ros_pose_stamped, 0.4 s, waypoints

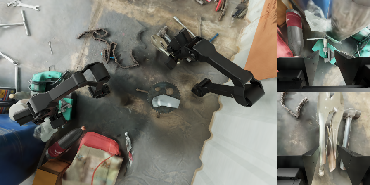R 204 -124 112, 22 27 -94, 78 -63 0, 44. L -125 534 168, -21 39 -90, 87 49 1, 40. Camera -50 55 861, 4 3 -100, 0 -100 -3
right_pose: {position: {x: 0.2040, y: -0.1235, z: 0.1115}, orientation: {x: -0.887, y: -0.425, z: -0.162, w: 0.077}}
right_gripper: {position: 0.0441}
left_pose: {position: {x: -0.1245, y: 0.5336, z: 0.1678}, orientation: {x: -0.493, y: -0.840, z: -0.120, w: 0.194}}
left_gripper: {position: 0.0403}

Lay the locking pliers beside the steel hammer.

right_pose: {position: {x: 0.1993, y: -0.1298, z: 0.0898}, orientation: {x: -0.886, y: -0.427, z: -0.162, w: 0.077}}
right_gripper: {position: 0.0000}
left_pose: {position: {x: -0.1245, y: 0.5334, z: 0.1677}, orientation: {x: -0.493, y: -0.840, z: -0.120, w: 0.194}}
left_gripper: {position: 0.0402}
